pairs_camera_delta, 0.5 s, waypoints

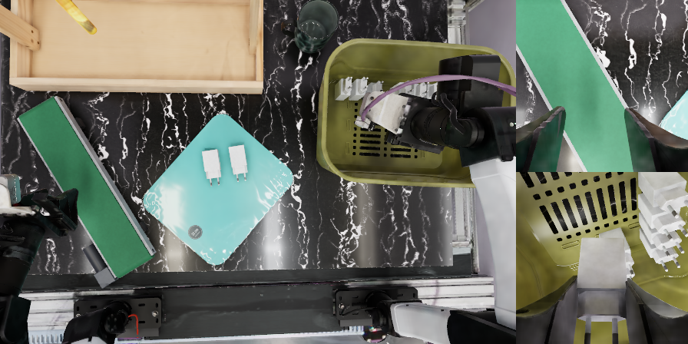R 323 -90 591, 4 -21 98, 22 -95 -21, 36. L -375 39 558, -4 -80 60, 100 -2 4, 51. Camera 741, 4 -1 -100

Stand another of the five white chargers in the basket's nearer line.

R: position x=+43 y=-23 z=+49 rotation rx=-8.1 ry=+1.3 rz=-8.5 grip=-11 | L: position x=+0 y=+0 z=+0 rotation rx=+0.0 ry=+0.0 rz=+0.1 grip=-1
